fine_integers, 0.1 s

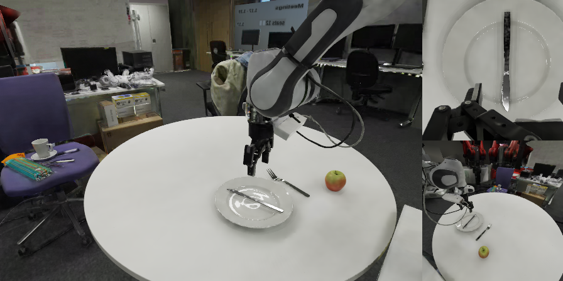R 511 -5 150, -1 0 -100, -13 99 1, 88. Camera 171 533 549, 64 -64 -43, -71 -70 -2
51107,-485,14961,2089,-31256,-76,8760

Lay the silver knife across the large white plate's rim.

done
